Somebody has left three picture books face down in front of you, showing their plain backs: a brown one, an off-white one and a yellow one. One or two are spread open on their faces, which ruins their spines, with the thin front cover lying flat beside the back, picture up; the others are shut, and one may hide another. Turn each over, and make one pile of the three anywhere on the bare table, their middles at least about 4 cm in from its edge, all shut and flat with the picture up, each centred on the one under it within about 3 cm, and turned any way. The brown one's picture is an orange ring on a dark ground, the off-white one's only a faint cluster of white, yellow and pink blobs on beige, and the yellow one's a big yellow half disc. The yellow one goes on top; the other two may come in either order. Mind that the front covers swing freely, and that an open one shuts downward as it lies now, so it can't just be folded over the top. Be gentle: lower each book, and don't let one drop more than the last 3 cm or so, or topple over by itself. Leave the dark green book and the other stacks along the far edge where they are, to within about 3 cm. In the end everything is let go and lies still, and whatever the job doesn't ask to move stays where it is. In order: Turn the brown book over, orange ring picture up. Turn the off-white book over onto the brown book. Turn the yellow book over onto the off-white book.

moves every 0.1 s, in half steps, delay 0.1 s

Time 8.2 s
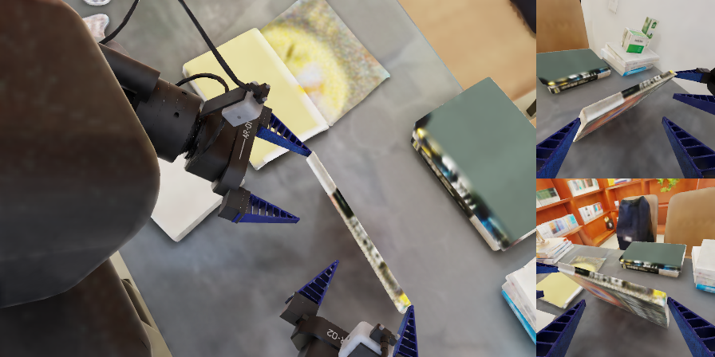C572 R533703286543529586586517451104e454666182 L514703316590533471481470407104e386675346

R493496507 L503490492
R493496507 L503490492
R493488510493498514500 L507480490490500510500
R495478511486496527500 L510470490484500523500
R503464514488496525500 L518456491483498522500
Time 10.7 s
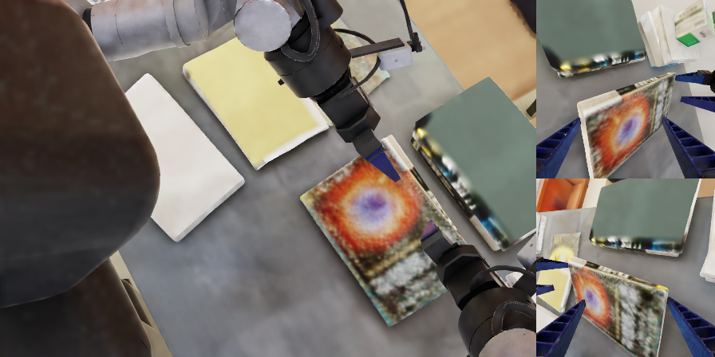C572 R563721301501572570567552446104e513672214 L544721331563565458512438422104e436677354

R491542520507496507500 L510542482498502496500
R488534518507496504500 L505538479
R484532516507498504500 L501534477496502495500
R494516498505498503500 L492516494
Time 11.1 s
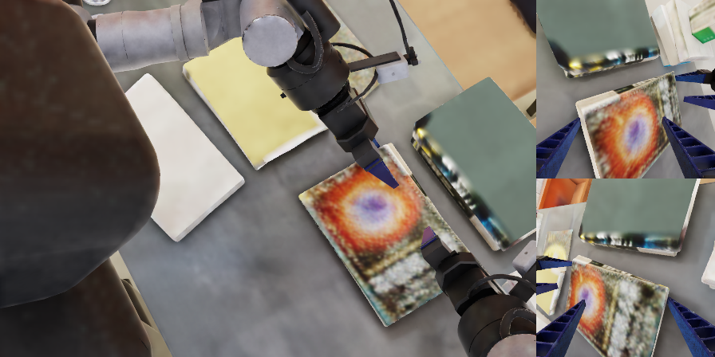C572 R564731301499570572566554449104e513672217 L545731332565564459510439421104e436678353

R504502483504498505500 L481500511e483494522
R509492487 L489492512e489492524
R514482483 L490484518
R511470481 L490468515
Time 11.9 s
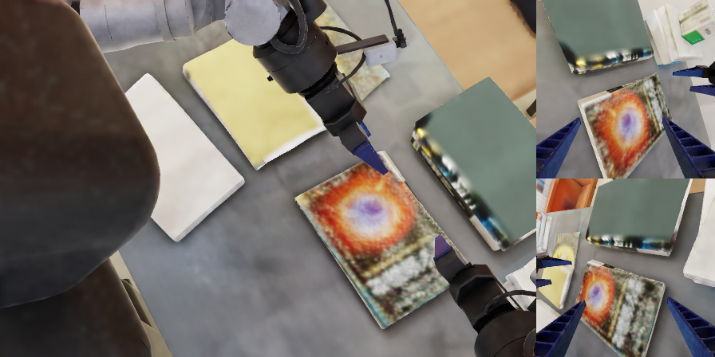C572 R566723297496568573566557450104e515670214 L541724335565562457509437423104e432677357

L502496501
L502496501
L502496501
L502498501
hold
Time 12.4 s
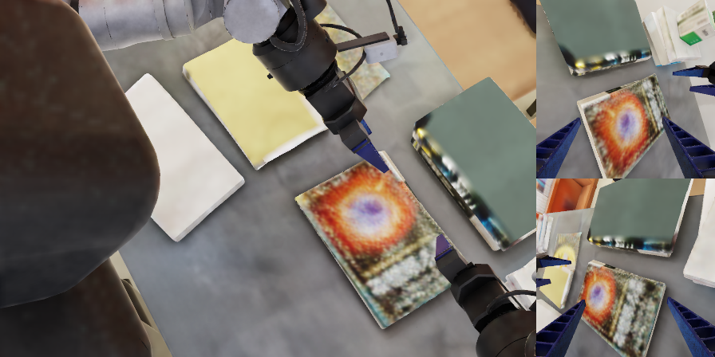C572 R566722297496568573566557450104e515671214 L541723335565562457509437423104e430677358

hold
R473486504501496503500 L472494505500498500500
R448472508501494506500 L444490508497498501500
R436464512501494506500 L428492509
R434468511501494506500 L428492507496498499500
R434472511501494506500 L428492507
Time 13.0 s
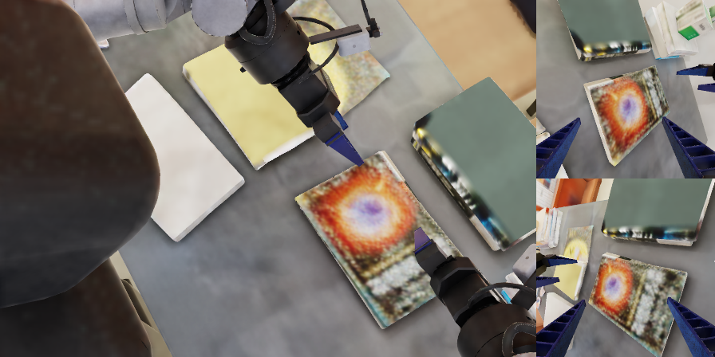C572 R554716299491567573565560453104e512672211 L529720337566561457510436424104e419677359

R433474513500494507500 L425496507496498499500
R429476515503494507500 L427494508
R429478515503494507500 L427498508497498501500
R431482513500494507500 L428496507
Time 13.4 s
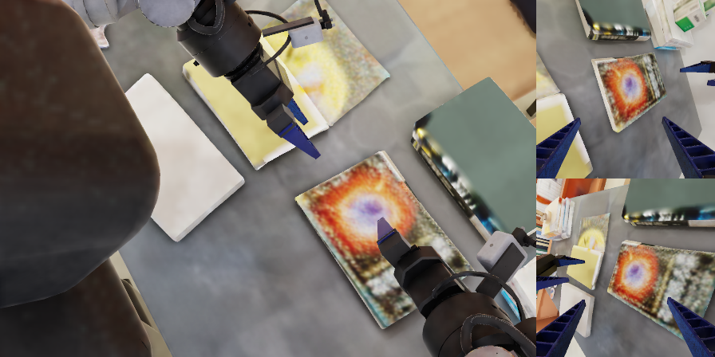C572 R543712300486567573563563455104e508674209 L516720339567560457510435425104e406676359

R432482514501494506500 L425498507496498499500
R432486514501494506500 L427498508e432488476
R431488513501494506500 L426500510497496501500e434486472
R432488514501496506500 L428498507
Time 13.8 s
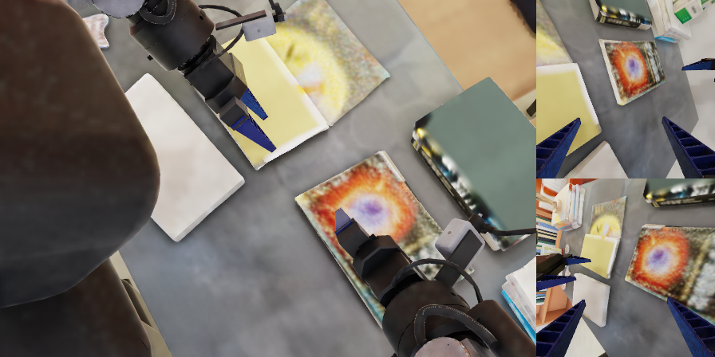C572 R527708303479566573561566457104e503676208 L499719341568559456511433426104e391673355

R431492513501496506500 L427500508496498499500
R431492513503494507500 L427502508
R431496513503494507500 L426504510497496501500
R433498513501496506500e464516510 L426502510
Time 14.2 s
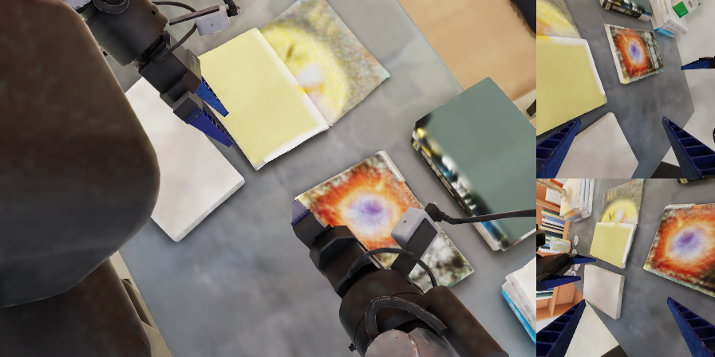C572 R514707306474564572560569460104e497679208 L485719343568558456511432428104e379668350

R431498513501496506500e463516511 L426502510497498501500
R431500513503494507500 L427504508496498502500
R431506513500494507500 L426506510496496502500
R432508514500496507500 L424508512
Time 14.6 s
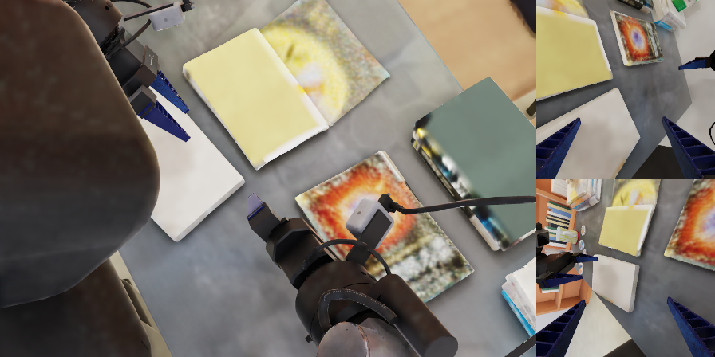C572 R502707307470563572558572461104e491681209 L472719344569557455511431429104e370663346

R432510514503496507500 L424508512496496499500
R433514513503496507500 L426508510494496501500
R432516514502494508500 L426510510496496502500
R432520514502494508500 L427508508497496501500e480486465
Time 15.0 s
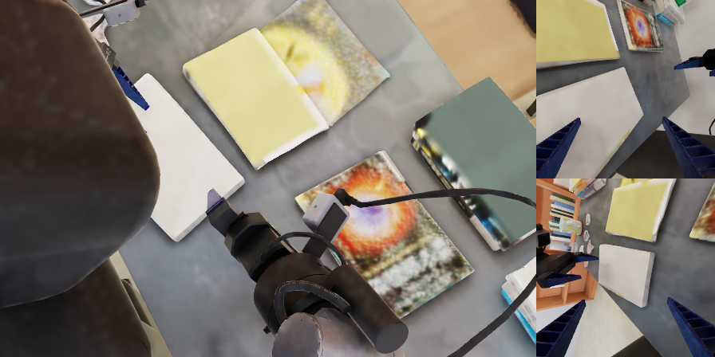C572 R488710310465561571556575463104e484683209 L457720346569556455512429430104e363657340

R433528513500496507500 L426510510494496501500e484488467
R437528511500496507500e481500489 L433508510494496501500
R458516508501496506500e499496487 L456506509
R471520504 L468506505
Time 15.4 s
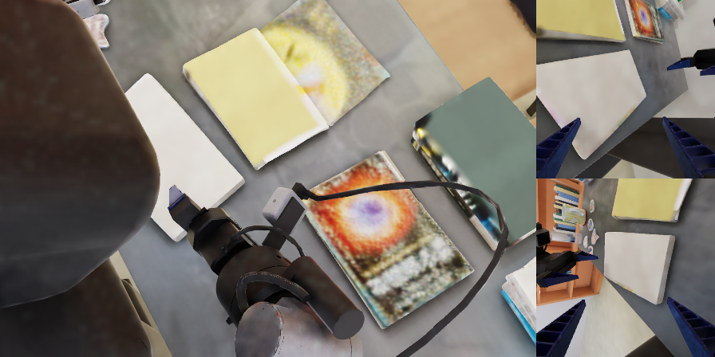C572 R476715312460559570553577465104e479683208 L443721348570555454513428432104e360654335

R474522506501498503500 L471506504498498499500
R472522505501496506500 L469506503
R477516506 L474504502
R481512507e504498493 L480504501497496501500
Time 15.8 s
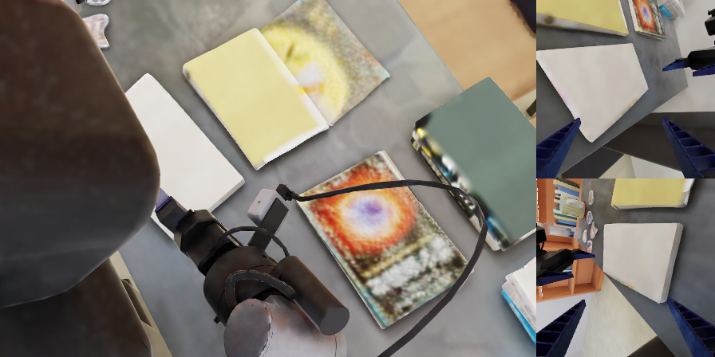C572 R471719313457558569552579467104e477683208 L438722349570555454513427432104e359653334

R485510504e510496492 L484504502
R489510502501498503500 L487502501e503510488
R489508502 L487502501e506512487
R491508503 L491502503
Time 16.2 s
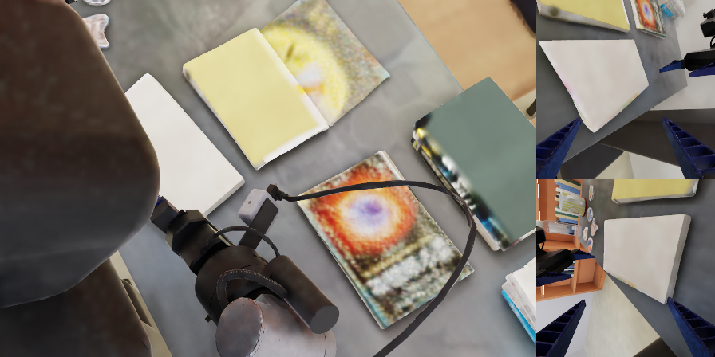C572 R468721313456557569551580467104e478683207 L434723349570555455514427433104e359653332

R488508504 L491502503
R491506503 L492502502
R495502504e511498498 L494502501
Re513498499
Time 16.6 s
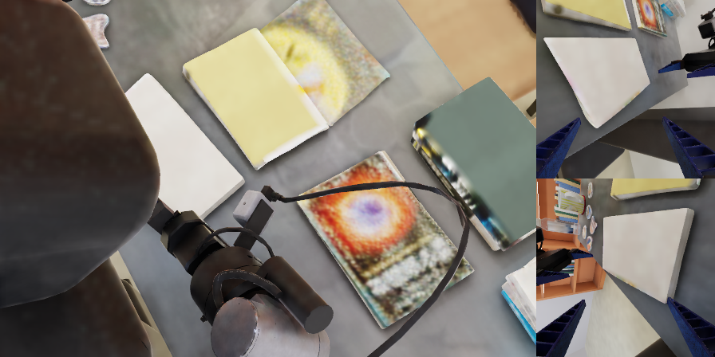C572 R466722314456557569551580467104e477683207 L433723350570555455514427433104e359654331

hold
hold
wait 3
R498518503500498500500 L502516494498498499500
R497536505 L505534489
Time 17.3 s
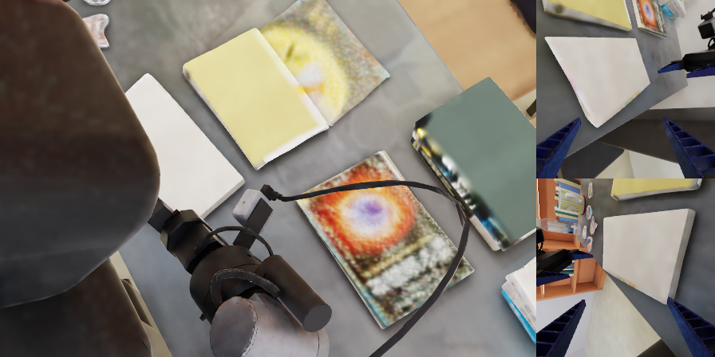C572 R466724314455557569551580468104e478683207 L432724349571554455514426434104e360655331

R498544503499498502500 L507544490
R499544502 L505544496
R494526508 L508528491e517526485
R487508513 L515510486e513520477
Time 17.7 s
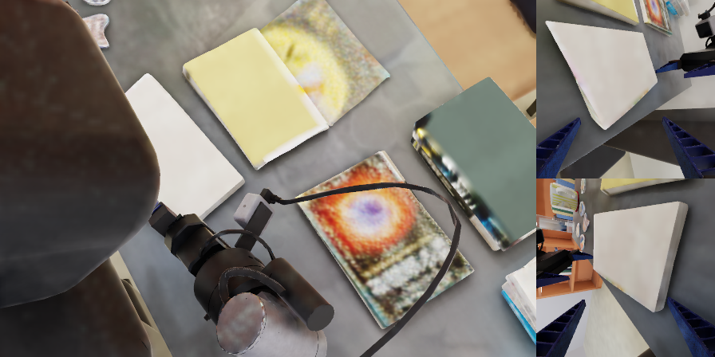C572 R465732315454557568551580468104e479683208 L433732347571554455515426434104e362659330

R487498515e510502507 L518498488
R489500512e514500505 L514498490
R489502509 L511500491
R488500511 L513500487
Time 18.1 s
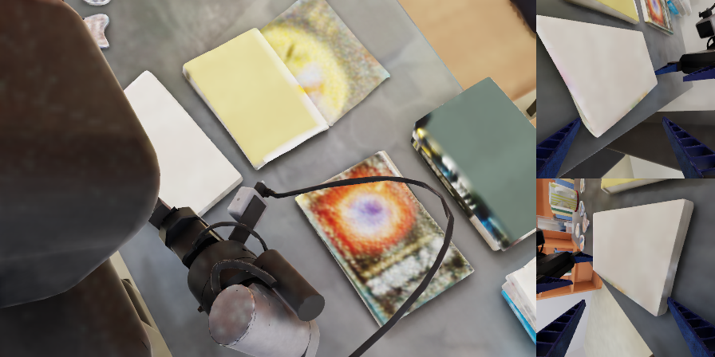C572 R464732317455557568551579468104e479683208 L435732346571555456515427434104e363660327

R488474507511498491500 L515474486505498496500
R488446504522498479500 L516450487509498494500
R492430504528498476500 L523434491510500492500
R499426509528498476500 L531432497511500491500e495490465
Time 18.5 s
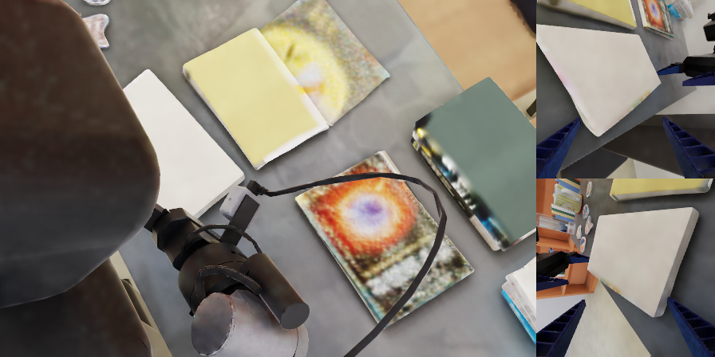C572 R464726317462555574562575476104e477682205 L437726346573557462517431430104e361658322

R509430511528500476500 L537430499511500491500e498494467
R511428512528498476500 L539432503513500492500
R518432512526498476500 L544434506513500492500
R523434516527498475500 L548434508513500492500
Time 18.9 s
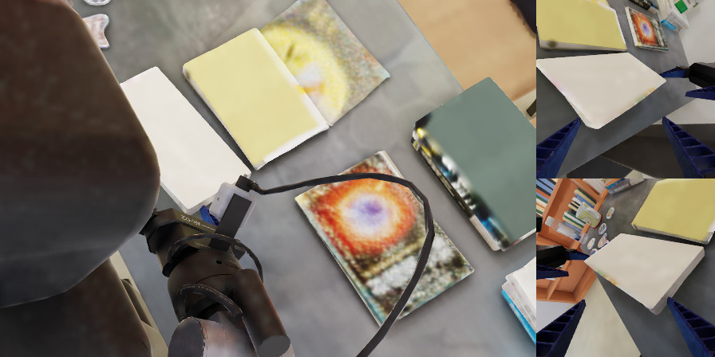C572 R469713319472548583576564489104e475680198 L443713349576557469516437424104e360656318

R528438516527500475500 L550436508513500492500
R530442516527500475500 L552438509513500492500
R532446517527498475500 L552442509513498492500
R532450517527498475500 L551444510514498490500
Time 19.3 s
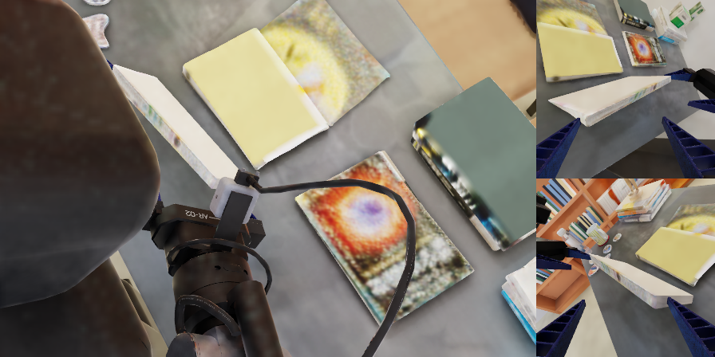C572 R475704322479538590586551498104e476678195 L451703352579556476516443419104e359655318

R517468511516500487500 L533464501507502493500
R499488504 L516484494
R493494503 L507494493
R493494503 L507494493
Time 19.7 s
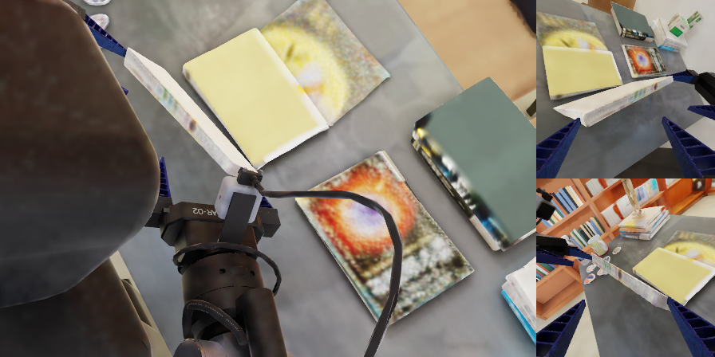C572 R479700323482532593590543502104e478677194 L455698354581555479515446417104e360655319

R493494503 L507494493
R493494503 L507494493
R494494501 L507494490
R493494503 L507494490
R508488498489504509500 L526488484490502508500
R522480496476510518500 L544482474479504520500
R541472489479512513500 L562480465483508518500
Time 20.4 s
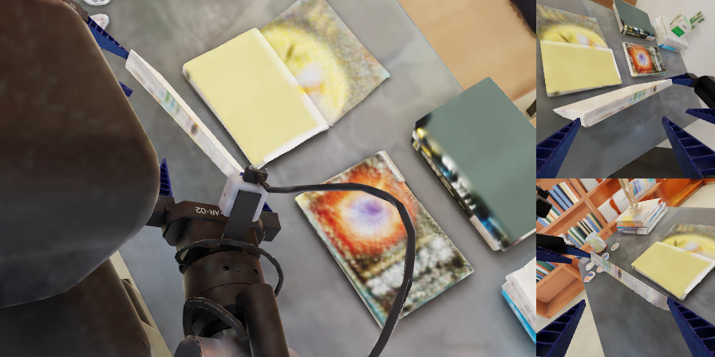C572 R481700322483538591588548497104e479678195 L458698353578559477520442421104e360656324

R548474482485510512500 L570484458487508513500
R550480480485508512500 L571484452486508510500
R551482479486506510500 L571484452486508510500
R549484478489506509500 L571486449487508508500
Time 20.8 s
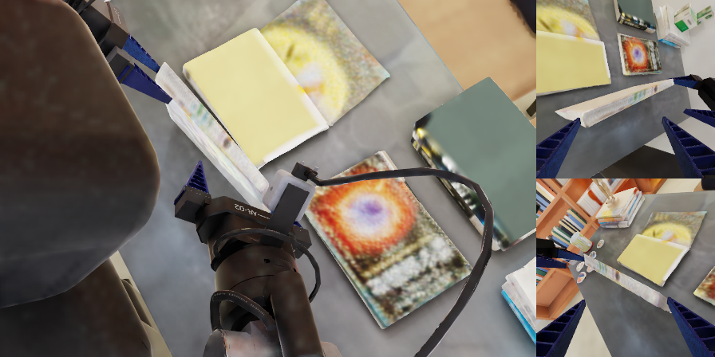C572 R492698318486550586583553482104e484679199 L470696348569565469527437427104e365658342

R550486476489506509500 L572486447488510507500
R526488486494502506500 L550486459493508503500
R527488489494502506500 L550486462493506503500
R533490479490502510500 L560490454488506507500
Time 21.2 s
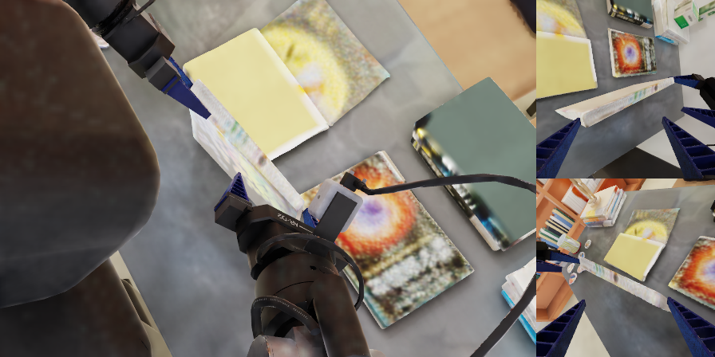C572 R503698312488558581578555472104e493677199 L482696342563569464531435430104e378663357

R548488475490504510500 L574486448487508505500
R525488488496502507500 L549488460491506503500
R526488491496500507500 L547488462492506502500
R533490484493500510500 L561490457488506507500
